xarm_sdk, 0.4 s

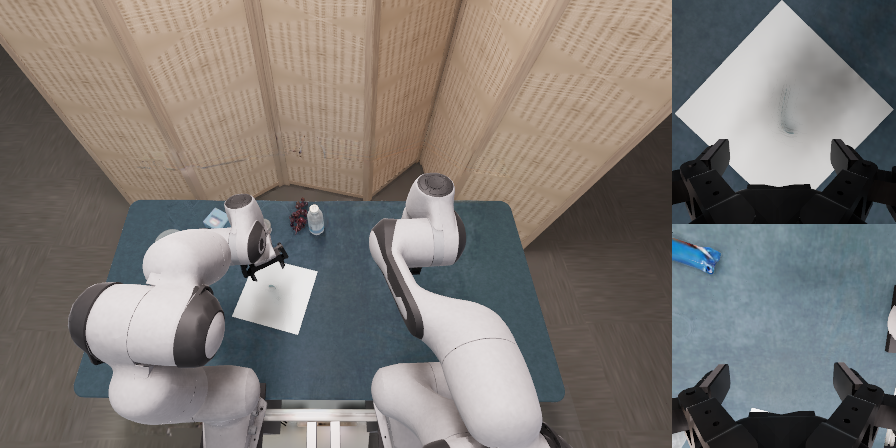R 335 -244 319, 1 -2 -100, -100 -2 -1, 85. L 375 163 119, -19 -10 -98, -46 89 0, 85. Camera -89 -34 1222, 50 -2 -87, -2 -100 1
right.set_servo_cartesian([335.4, -244.4, 319.3, -179.3, -1.1, -88.7])
right.set_gripper_position(849)
left.set_servo_cartesian([374.8, 162.7, 118.5, -179.7, -12.3, -152.4])
left.set_gripper_position(849)

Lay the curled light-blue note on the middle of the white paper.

finish()
